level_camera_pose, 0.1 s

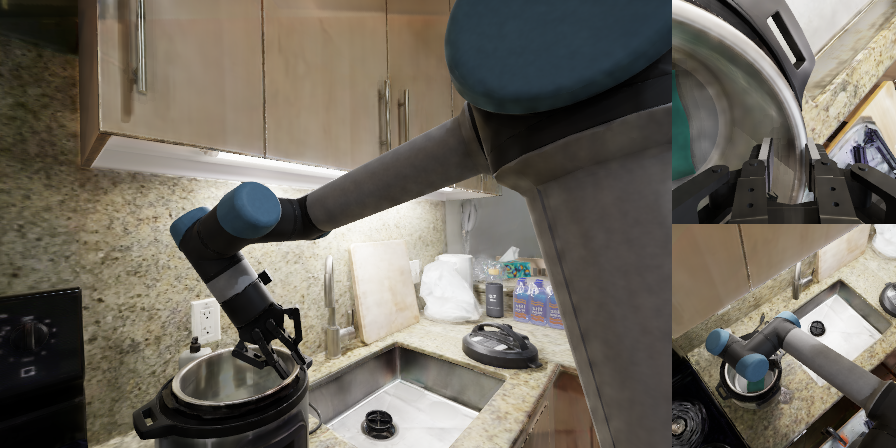R -83 236 516, 53 85 8, 84 -53 12, 21. Camera 599, 0 0 100, 100 2 0
R479559379553585508584447512021

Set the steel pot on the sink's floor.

R480555379539592505591461513000
